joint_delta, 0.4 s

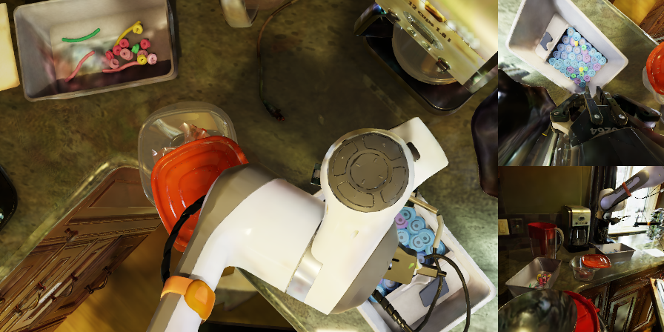R joints -12 2 -14 -124 -1 127 -14, 485 -238 131, -3 -2 -100, 18 98 -2, 24. Camera 468 -213 999, 5 16 -99, 6 -99 -16

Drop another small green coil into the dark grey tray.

R485497487470518536437501
